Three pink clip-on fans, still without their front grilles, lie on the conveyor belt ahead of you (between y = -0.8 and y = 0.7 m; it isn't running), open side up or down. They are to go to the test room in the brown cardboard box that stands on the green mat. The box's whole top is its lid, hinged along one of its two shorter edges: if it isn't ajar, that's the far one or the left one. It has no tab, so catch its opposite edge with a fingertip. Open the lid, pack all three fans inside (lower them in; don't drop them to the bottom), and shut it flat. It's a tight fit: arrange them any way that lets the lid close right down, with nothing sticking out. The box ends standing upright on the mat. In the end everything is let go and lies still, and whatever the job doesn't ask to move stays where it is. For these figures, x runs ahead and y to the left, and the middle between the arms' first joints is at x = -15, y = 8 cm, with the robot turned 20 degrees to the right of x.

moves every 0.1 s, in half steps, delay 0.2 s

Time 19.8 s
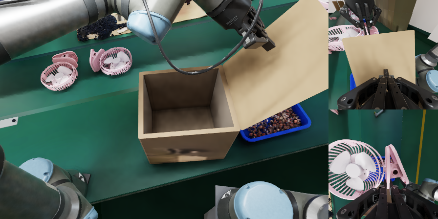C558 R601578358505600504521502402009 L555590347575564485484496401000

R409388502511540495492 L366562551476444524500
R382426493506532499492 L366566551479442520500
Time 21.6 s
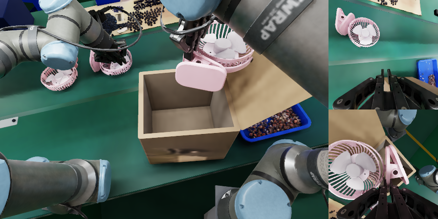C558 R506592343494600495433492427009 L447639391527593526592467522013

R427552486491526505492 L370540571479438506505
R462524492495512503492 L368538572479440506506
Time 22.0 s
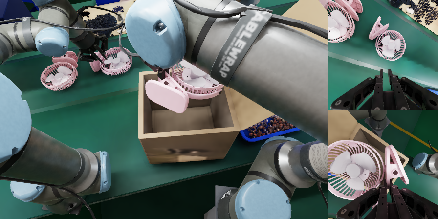C558 R490603339488599491419485443009 L424646404514597521576476560018

L372534575483440511500
L370536576484442513500
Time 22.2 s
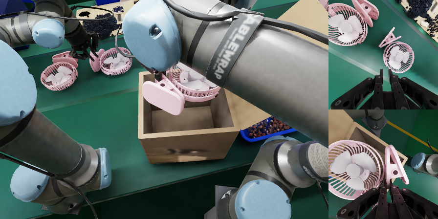C558 R489604339487599490418484444009 L412649411507598517564482575019

L372536575487442514500
L374538574488442515500
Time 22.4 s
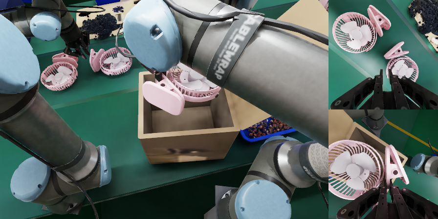C558 R489604339487599490418484445009 L400652418501599513549489586019

L379540571490442516500
L405538556493456513500
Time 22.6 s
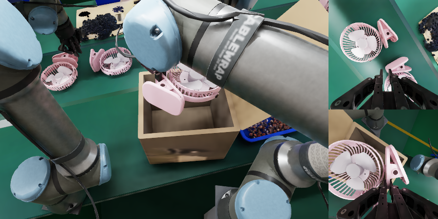C558 R489604339487599490418484445009 L388656425495600508533494594019

L431538540496468509500
L466522517497486504500
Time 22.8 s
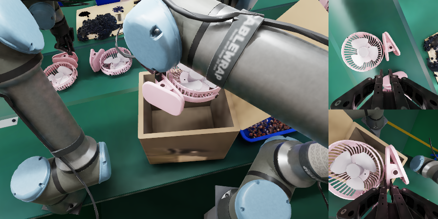C558 R489604339487599490418484445009 L378659432488599504516498599019

L486510507499494503500
hold
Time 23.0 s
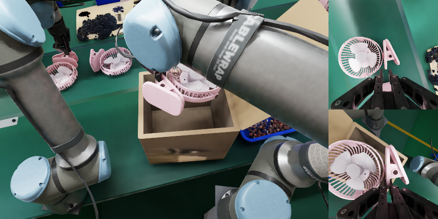C558 R489604339487599490418484445009 L372662435486599501507500600019

hold
hold
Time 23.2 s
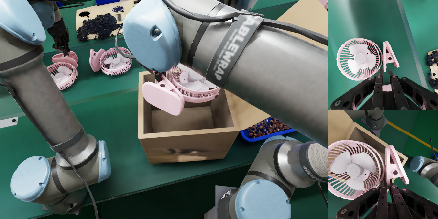C558 R489604339487599490418484445009 L371663435485599501506500600019

hold
R502526504504500494492 L500524500
R505552506508502489492 L501548502500496500500
R505592506506502490492 L501556502
R504612503 L500544500
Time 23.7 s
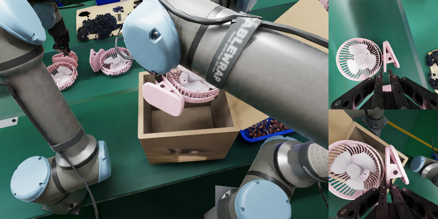C558 R489607339489599491418486445009 L371665435485599501506500600019

R501628502 L500530500
R501632502 L500528500
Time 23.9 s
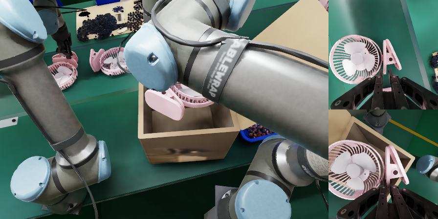C558 R490616340492599493417489445009 L371669435485599501504500600019

R501634502 L500528500
R502636499 L501528497
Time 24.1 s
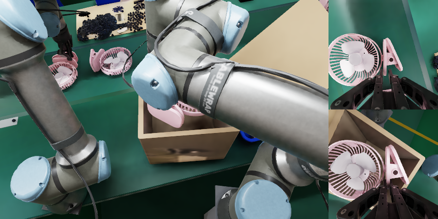C558 R490627340492599493417489445009 L371672435485599501504500600019

R502632499 L501520497500500500495
R502630499 L499510498500500500495
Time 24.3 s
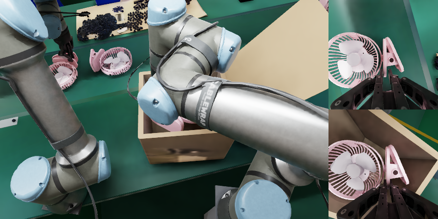C558 R490640340492599493417489445009 L371674436485599501504500600019

R501608502 L500504500500500500481
R501588502 L500504500498500501486
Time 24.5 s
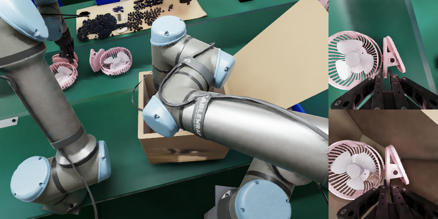C558 R490652340492599493417489445009 L371675435485599501504500600017

R500560500 L500504500498500501487
R502552499 L500502500498500501491
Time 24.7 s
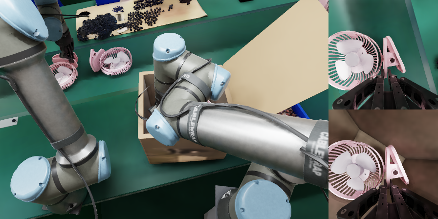C558 R490662340492599493417489445009 L371676435485599501504500600011

R502540499 L500502500499500498491
R500538500 L500502500499500498491
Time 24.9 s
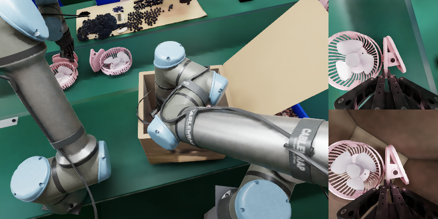C558 R490667340492599493417489445009 L371676435485599501504500600009

R500522500500500500514
R503512501500500500513
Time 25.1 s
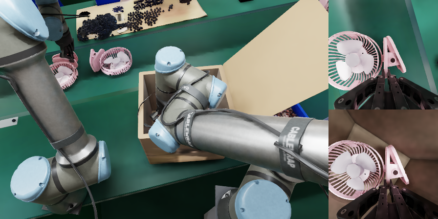C558 R490671340492599493417489445009 L371676435485599500504500600009

R504504500501500497512
hold
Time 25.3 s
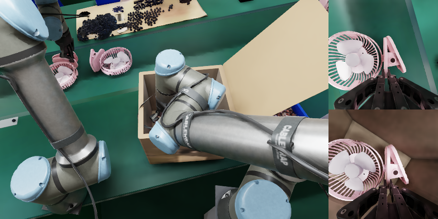C558 R489673340491599493417489445015 L371676435485599500504500600009

hold
hold
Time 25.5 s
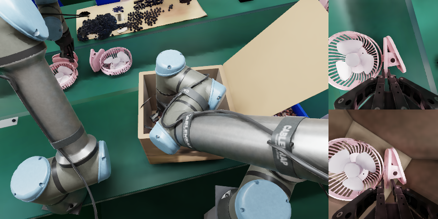C558 R490673340492599493417490445022 L371676435485599500504500600009

hold
R501470502 L500474500
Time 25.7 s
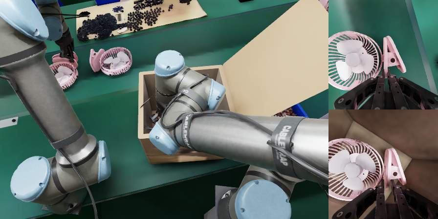C558 R490673340492599494417490445022 L371676435485599500504500600009

R501440502 L500446500
R499392503 L501422497
R498368501 L503418492503500501491
